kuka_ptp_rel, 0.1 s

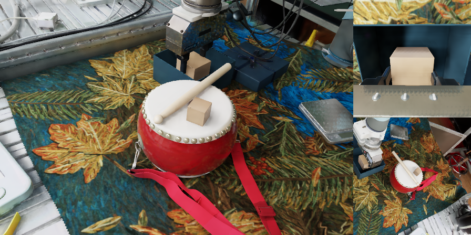R joints -34 -90 114 -115 -90 47, 440 -162 53, 1 0 -100, -99 -17 -1, 59. Camera 850 320 445, -45 -59 -67, -82 56 6

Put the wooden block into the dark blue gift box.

GRIP(46.2)
